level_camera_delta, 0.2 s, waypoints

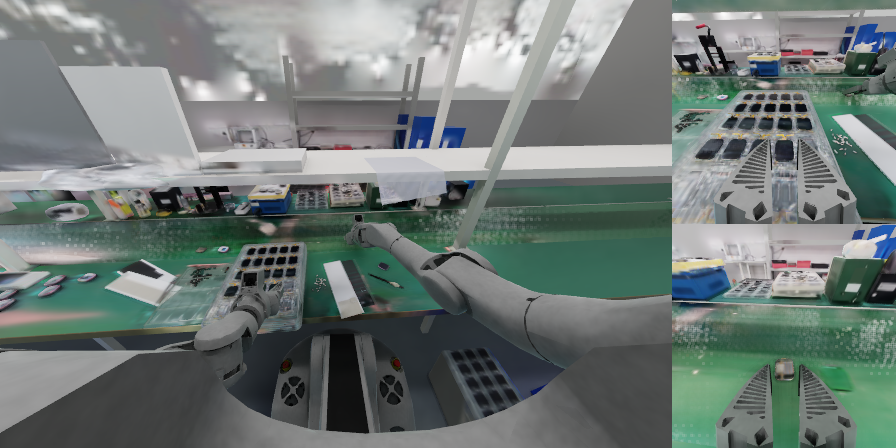R 77 574 810, -12 60 79, 99 0 15, 50. L -218 508 435, -10 53 84, 99 1 11, 46. Base. Camera 594, 0 52 86, 100 1 0

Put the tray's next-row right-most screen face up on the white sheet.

R500500500500500500502 L500503502500499500501 B500500500
